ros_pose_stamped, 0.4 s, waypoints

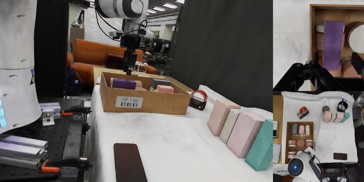R 368 272 192, -1 -2 -100, -2 100 -2, 62. Camera 183 -450 347, 31 90 -31, 95 -27 19
pose: {position: {x: 0.3676, y: 0.2718, z: 0.1924}, orientation: {x: 0.008, y: -1.000, z: 0.008, w: 0.005}}
gripper: {position: 0.0621}

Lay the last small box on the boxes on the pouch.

pose: {position: {x: 0.3693, y: 0.2769, z: 0.1959}, orientation: {x: 0.006, y: -1.000, z: 0.003, w: -0.001}}
gripper: {position: 0.0616}
